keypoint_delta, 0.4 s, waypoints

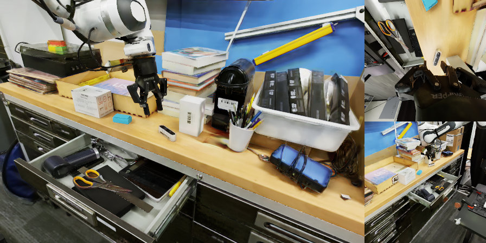R -84 290 618, 19 96 -22, 71 2 70, 51. Camera 730, 2 47 88, 100 -4 0

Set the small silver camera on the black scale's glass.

R519528522508497498506495488
